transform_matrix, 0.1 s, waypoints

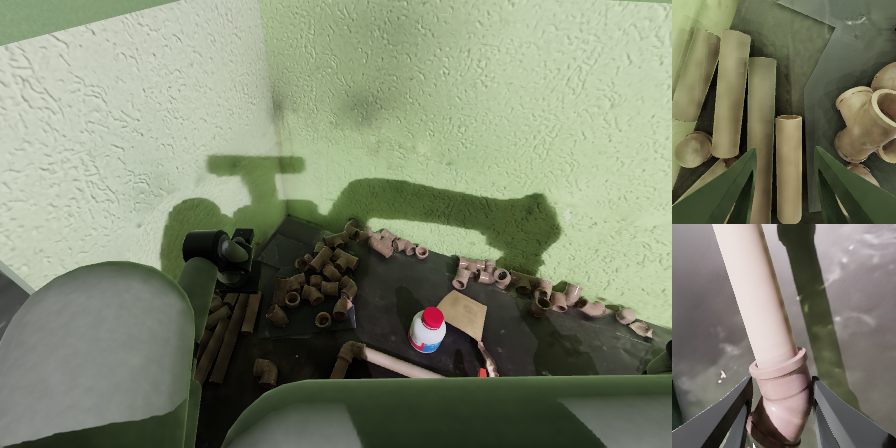R 156 -474 75, -39 -26 -88, 35 84 -41, 40. L 473 273 77, 32 0 -95, -4 -100 -1, 40. Base. Camera 65 58 694, 70 0 -71, -1 -100 -1
right matrix: -0.850 0.350 -0.394 0.156 0.469 0.843 -0.264 -0.474 0.239 -0.409 -0.880 0.075; gripper: 0.040
left matrix: 0.948 -0.035 0.316 0.473 -0.036 -0.999 -0.004 0.273 0.316 -0.008 -0.949 0.077; gripper: 0.040
base: 0.000 0.000 0.000

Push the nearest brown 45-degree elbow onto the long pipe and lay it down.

right matrix: -0.847 0.364 -0.388 0.157 0.479 0.838 -0.260 -0.474 0.231 -0.406 -0.884 0.069; gripper: 0.000
left matrix: 0.965 -0.040 0.258 0.475 -0.043 -0.999 0.006 0.276 0.257 -0.017 -0.966 0.070
base: 0.000 0.000 0.001
